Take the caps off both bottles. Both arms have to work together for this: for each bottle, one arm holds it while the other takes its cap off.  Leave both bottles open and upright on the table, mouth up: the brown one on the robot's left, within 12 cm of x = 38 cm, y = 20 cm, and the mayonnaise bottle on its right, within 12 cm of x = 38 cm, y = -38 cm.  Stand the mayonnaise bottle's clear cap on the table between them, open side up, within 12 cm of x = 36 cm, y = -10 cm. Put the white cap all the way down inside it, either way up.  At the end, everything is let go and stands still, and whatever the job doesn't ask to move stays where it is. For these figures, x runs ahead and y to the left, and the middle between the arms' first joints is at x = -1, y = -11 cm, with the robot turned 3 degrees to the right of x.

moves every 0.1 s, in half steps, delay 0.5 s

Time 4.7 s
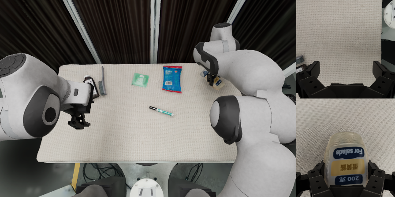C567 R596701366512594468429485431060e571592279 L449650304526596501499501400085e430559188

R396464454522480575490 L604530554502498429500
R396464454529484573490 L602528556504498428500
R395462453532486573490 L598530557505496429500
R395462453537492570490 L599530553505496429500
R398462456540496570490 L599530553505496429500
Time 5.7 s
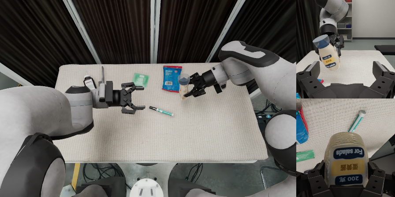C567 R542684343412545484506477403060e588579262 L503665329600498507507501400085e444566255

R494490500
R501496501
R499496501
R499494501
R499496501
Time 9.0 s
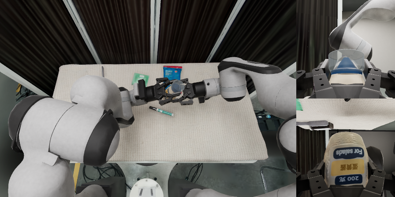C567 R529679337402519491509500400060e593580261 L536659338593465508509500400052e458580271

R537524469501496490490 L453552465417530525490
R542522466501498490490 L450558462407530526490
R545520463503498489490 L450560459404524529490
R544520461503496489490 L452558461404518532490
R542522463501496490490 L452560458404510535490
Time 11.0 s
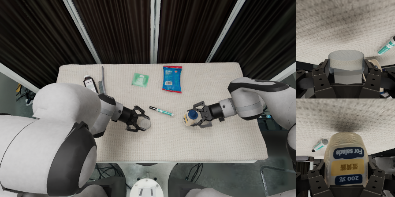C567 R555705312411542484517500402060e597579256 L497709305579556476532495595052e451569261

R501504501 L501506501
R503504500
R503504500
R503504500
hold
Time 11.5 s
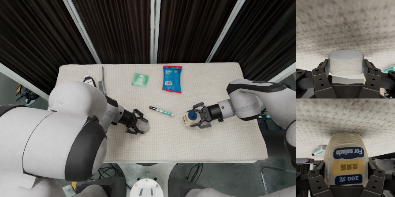C567 R555707312411542484518500402060e598580258 L497716304578558475531500595052e454573265

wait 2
R500500500500500500525 L499502499500500500533
R500500500500500500525 L499500499500500500533
R500500500500500500525 L499500499500500500533
R500500500500500500519 L500498500499500499524
R507494501500500500510 L494488503499500499515
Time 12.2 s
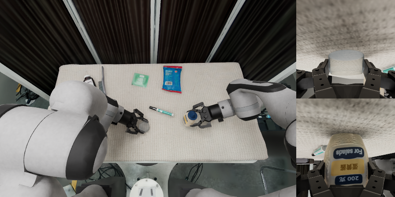C567 R556707312411542484518500402060e598581258 L497716304578557475530500595052e454574265

R518490504 L489480506500500500506
R540474508 L472462509
R557464511500500500500 L463448509
R555442521503498489500 L444444523501508504500
R543428528505496477500 L432448535504512507500
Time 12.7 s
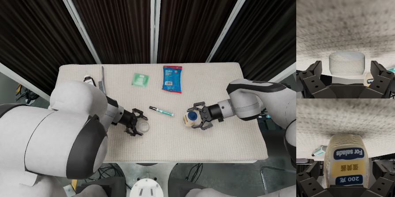C567 R556708313411542484518500402085e598580257 L496716304578557475530500595085e453573265

R516404541508494463500 L420464556510520513500
R502392547511494455500 L414476564513526515500
R482402544512494450500 L409484573513528518500
R471412538511494452500 L407486577513530518500
R442442530511496457500 L403486576514530520500
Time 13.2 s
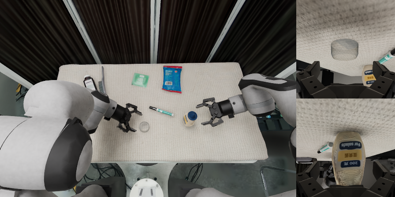C567 R569697318415550484519502402085e594575252 L485705311575561474534498594085e448569261

R421460523510496462500 L404486577514530520500
R393484509507496465500 L406486576514530520500
R383494508508498466500 L404488577514530520500
R380496508510498467500 L404486577514530520500
R383496508510498467500 L404486577514528520500
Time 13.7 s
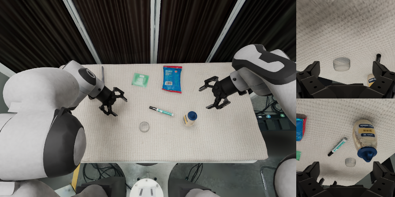C567 R564672330444582488526503404085e571560239 L461700330556576467558492581085e444571264

R381492510508498466500 L404484577514528520500
R381492510508498466500 L404486577514530520500
R394494511507498470500 L414486570513526518500
R407496515505498474500 L424488563513522515500
R439500513504500482500 L448492541509516511500
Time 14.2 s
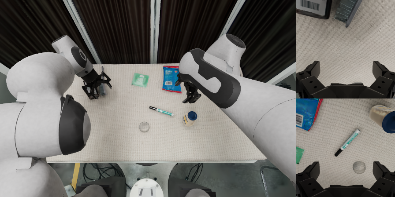C567 R532669333473596494531503405085e557556231 L435697351532589468579493561085e442577272

R460498506501500487500 L463496526506510508500
R489498500 L485498510501506504500
L494498503
hold
hold
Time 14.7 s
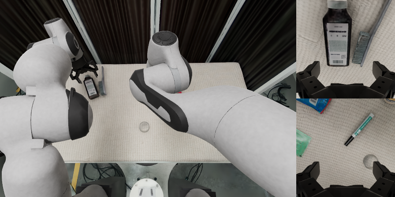C567 R505667336497600500535501406085e553558235 L415694369513596475591499542085e440584279

hold
hold
hold
hold
hold
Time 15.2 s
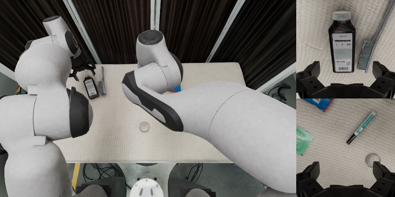C567 R503667336500600500535500406085e553558237 L413693370510596476592500539085e440585280

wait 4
L499512496499498499494
L496526493496498499494
L493552485493498496500
L494568483490498493500
L497572483491500494500
L500564489496500496500
L506550491
L506542491
L503528494
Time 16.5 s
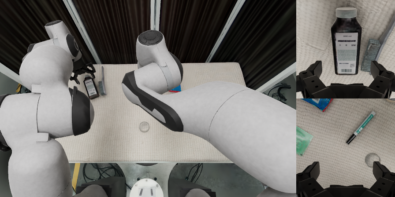C567 R503667336500600500535500406085e553558237 L412703366512595470591501541078e440589282

L504520499
L501508501501500499460
L501504501501500499460
L501502501501500499460
L500502500501500499460
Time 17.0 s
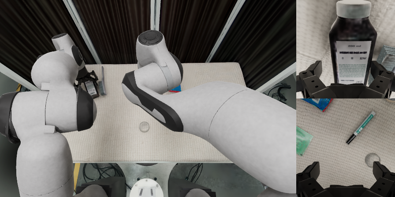C567 R503667336500600500535500406085e553558237 L412715363514594468591501541078e439594286

L500502500500500500460
L500502500500500500460
L500490500500500500460
L500476500
R490500499500500503500 L501446496503504497490
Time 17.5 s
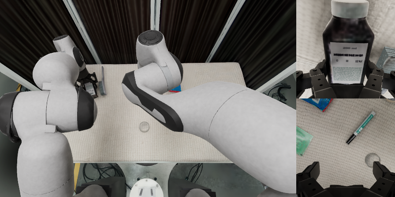C567 R503667336500600500535500406085e553558237 L412716363514594468591500541057e439594286

R482498496 L503422491506508494490
R459498490499496507500 L512430470515524481490
R443496486499494510500 L519452452522538472490
R428496485497492514500 L528482435534548463490
R426498486497492514500 L531492429542558457490
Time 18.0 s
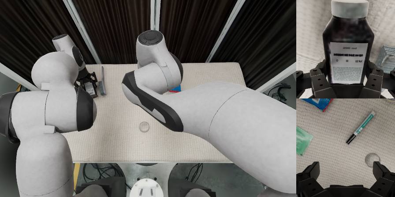C567 R503667336499600499534500406085e553558237 L413712363514594469592499539057e438590283

R422498485496494516500 L531494429548558460490
R455500495499496510500 L518496456531534477490
R455498492499496510500 L521494462531532480490
R473500499500496506500 L521494479524528484490
R448498491497494509500 L521496459534528480490
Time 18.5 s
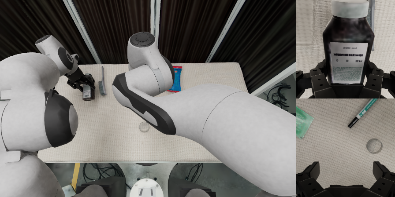C567 R488666332490600497539501408085e551559238 L418701351531594483595468498057e434575270

R469498497500498506500 L511496469528526488490
R449498492499496510500 L521492459534528483490
R472500495499498507500 L515494473527526487490
R449500489497496509500 L519492463537528483490
R470500499500496506500 L514494472532524490490
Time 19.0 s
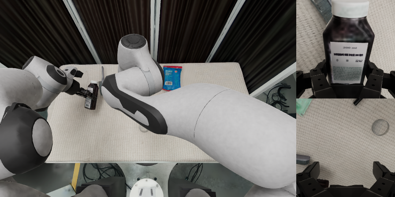C567 R476665329483598495543503410085e550560240 L423700340546589497579458456057e429566259

R448498491499494510500 L524492459539526486490
R469500495499498507500 L515494470531524491490
R450498491497496509500 L519492460541526487490
R436498488497494511500 L524490453556536488490
R422496485496492516500 L525490455547526487490
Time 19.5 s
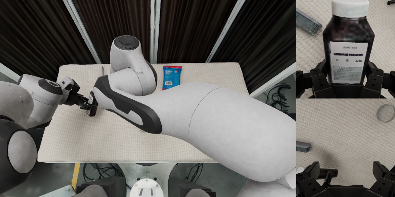C567 R466664326477597493545505411085e550561243 L427699330558581509560465428057e427562251

R433498488497494514500 L514494466531516491490
R459500496497496509500 L506492497516508496490
R470500496 L503494506
R486500500 L501496504
R496500501 L501496504
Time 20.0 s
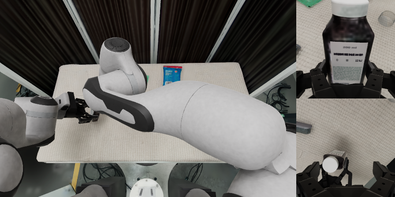C567 R451663322468594490549507413085e548563247 L432699318569570521535494407057e425560245

R501502504 L501496504
R500502503 L501496504
hold
hold
hold
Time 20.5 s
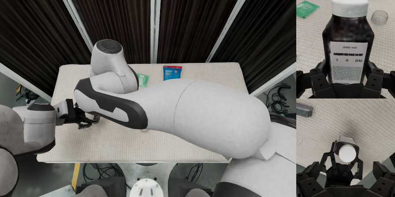C567 R445663321465593488550508414085e547565250 L433698317570567523532500405057e425559243

hold
hold
hold
hold
R499510499501500501473
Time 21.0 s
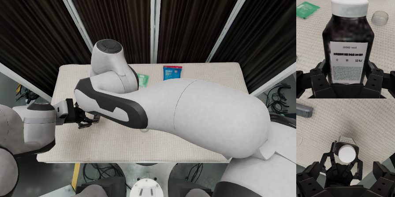C567 R445663321465593488550508414085e547565250 L433698317571567524532500405057e425559243

R496518499501500501473
R490536496501500501476
R489544494500500500485
R487544496500500500495
R489536497
R493522499
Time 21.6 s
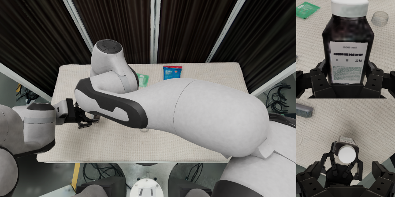C567 R445665321465593488550508414073e547566251 L433697317571567524532500405057e425559243

R496512499
R499504501501500501460
R499502501500500500460
R500500500500500500460
R500498500500500500460
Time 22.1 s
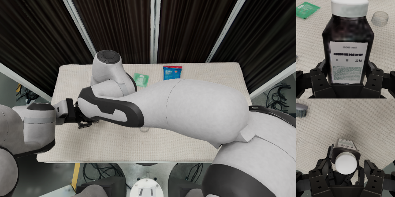C567 R442675320465593488550508414058e546568256 L433697317571567524532500405057e425559243

R500498500500500500463
R500500500500500500464
R500500500504492501464
R500498500509482503464
R500498500513470504490
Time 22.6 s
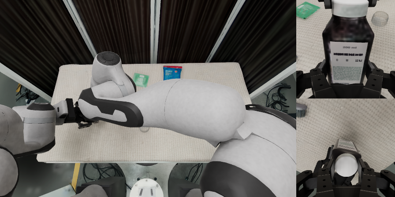C567 R442675320465593488550508414036e545569256 L433697317571567524532500405057e425559243

R501500499516460507490
R500500500520446508490
R500500500524436510490
R500498500530422510490
R501498499533412512490
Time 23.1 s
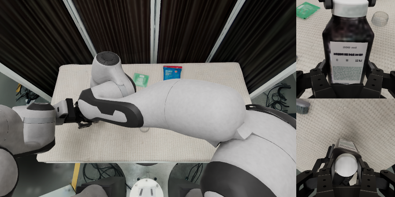C567 R442675320465593489561513422036e546569257 L433697318571567524532500405057e425559243

R501498499534404514490
R503498500535400512490
R503498500537400511490
R504500499537400511490
R504500499534404514490
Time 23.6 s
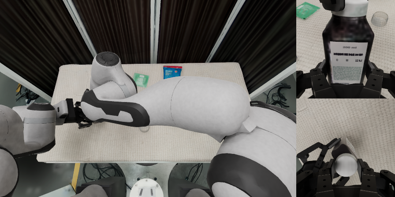C567 R442675320465593489593533483036e550571260 L433697317571567523532500405057e425559243

R504500499533408512490
R507500499517450506490
R507498499503490500490
R520490497
R530484496501500496490
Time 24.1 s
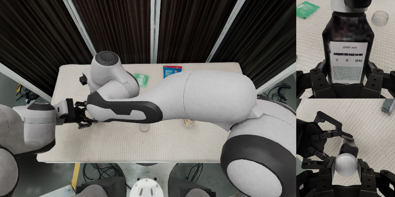C567 R441674320465593489558531575036e556575265 L433698317570567523532500405057e425559243

R566496484503500489490
R585508474504500484490
R606532464505502480490 L503506497500502497490
R616548462507502479490 L503506497503502491490
R614564461510502479490 L500510500505500480490
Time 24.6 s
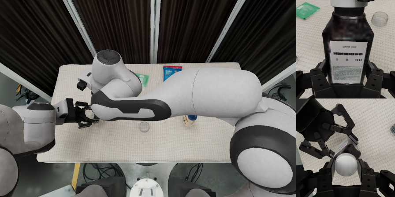C567 R445672320466593489540525588036e560575265 L433697318571567524532500405057e425559244

R610570462510502479490 L497514503510500473490
R602574465508502480490 L497518503512500467490
R597572469507502482490 L500518503512500465490
R573568480506500486490 L500518503510500470490
R551562485504500490490 L497520503507500479490
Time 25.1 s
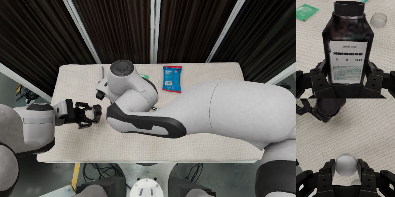C567 R472682312484599494545512588036e564565253 L434698317575561525532499405057e422562247

R517544494 L501518504506500489490
R504530499 L503516503503500494490
R499512501 L501512501
L501508501
L500508500
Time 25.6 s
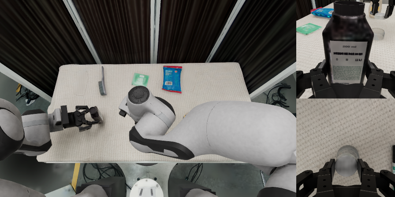C567 R494700305500600499547501588036e561562246 L433703317588537529532500405057e414570260

L500508500
L500508500
L500508500
L501506499
L501506499
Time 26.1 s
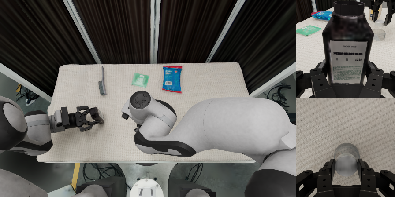C567 R495704305500600500547500588036e561563249 L433705318589534530532500405057e412573264

L501506499
L501506499
L500506500
L500506500
L500506500
L501506499
L500506500
R501504501 L501504499499500501528
R501510501 L501502499499500501528
R504520501 L501502499499500501528
R501526501 L503496500500500500520
R501526501 L493492499501500499511
R500524503 L487490496
R497516503 L472484489
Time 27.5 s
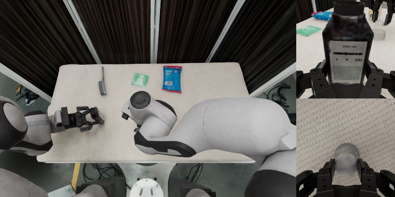C567 R495704305500600500547500588036e561564250 L433705317589535529531500405065e411574264

R497512503 L460480483
R499506504 L449472481
R499504501 L447468479
R499504501500500500524 L453458482
R500506500500500500524 L462452485
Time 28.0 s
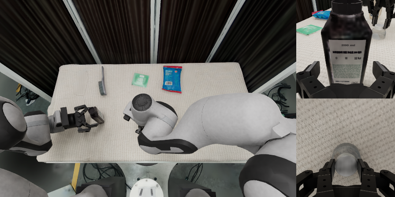C567 R496709305500600500547500588036e561566254 L431705317589535530532501405085e411573263

R500504500500500500524 L472450489
R499502501500500500517 L477454489
R500488503500500500534 L484468490
R500480500500500500525 L491478492
R503460497500500500525 L497490494
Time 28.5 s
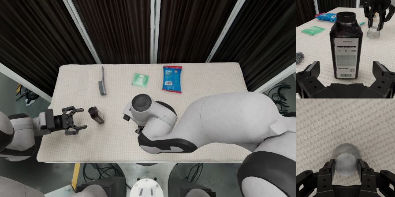C567 R496710305500600500547500588043e561566254 L418696313589534530532501405085e408570258

R504446496500500497516 L500494497
R504428496500500497507 L500496497
R501420496 L500496497
R504434496 L500496497
R507466493 L500496497
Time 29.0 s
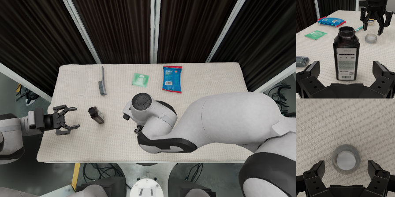C567 R495706306499600500547500588078e560564250 L414689312589534530532501405085e409567253

R503466494
R503466497
R503466500
R503488497
R500502494
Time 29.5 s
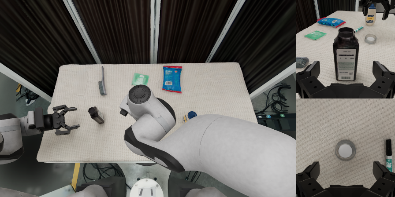C567 R495690305501600501547499588085e557557234 L414689311589534530531500405085e409567252

R501504496
hold
hold
hold
hold
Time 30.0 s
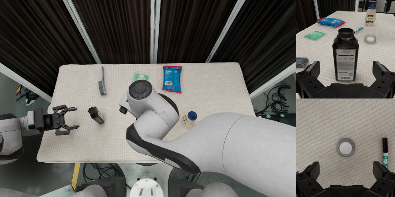C567 R495685305500600500547500588085e563557233 L414689311589534530531500405085e409567252

hold
hold
hold
hold
hold
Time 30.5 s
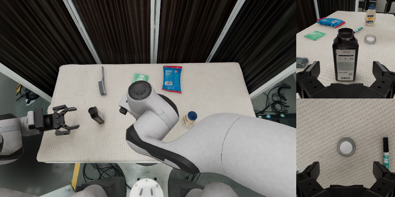C567 R495685305500600500547500588085e563557233 L414689311589534530531500405085e409567252

hold
hold
hold
hold
hold
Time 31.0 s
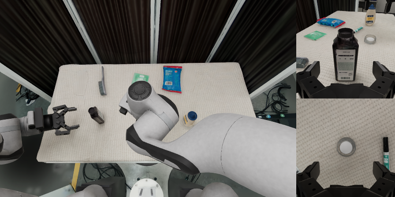C567 R496685305500600500547500588085e563557233 L414689311589534530531500405085e409567252

done
